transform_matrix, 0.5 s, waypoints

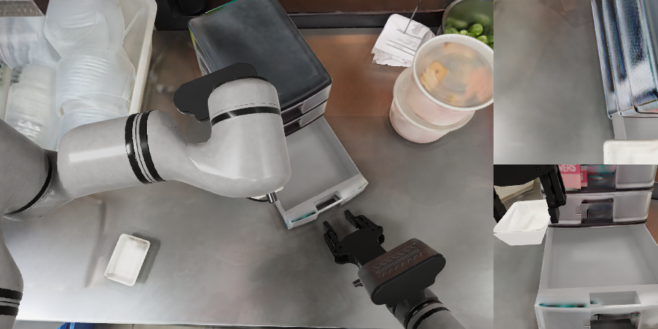R 300 -121 31, 71 38 -59, 48 -88 0, 35. L 364 17 109, 24 0 -97, 37 -92 9, 55. Camera 147 -3 713, 36 6 -93, 3 -100 -5
right matrix: 0.517 0.476 0.711 0.300 0.281 -0.879 0.385 -0.121 0.809 0.000 -0.588 0.031; gripper: 0.035
left matrix: 0.896 0.372 0.241 0.364 0.384 -0.923 0.000 0.017 0.223 0.093 -0.970 0.109; gripper: 0.055

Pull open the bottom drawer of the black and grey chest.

right matrix: 0.514 0.471 0.717 0.300 0.278 -0.882 0.380 -0.121 0.811 0.004 -0.585 0.032; gripper: 0.062
left matrix: 0.841 0.472 0.263 0.407 0.498 -0.866 -0.039 -0.089 0.210 0.164 -0.964 0.082; gripper: 0.043
